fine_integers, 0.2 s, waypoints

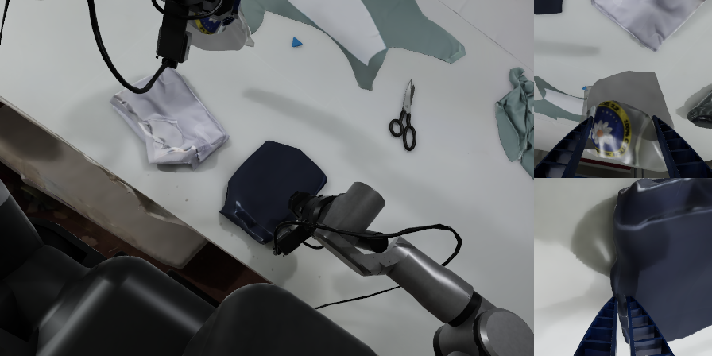R 360 -92 41, 11 6 -99, 24 97 9, 10. L 473 306 327, 36 5 -93, -34 94 -9, 74. Camera 117 92 862, 31 -8 -95, 53 -81 24
35976,-9165,4129,3821,30087,1151,1002,47311,30568,32695,-5004,27257,-293,7436

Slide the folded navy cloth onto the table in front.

35925,-9853,3724,3967,30106,933,0,47316,30583,32682,-5009,27250,-289,3472
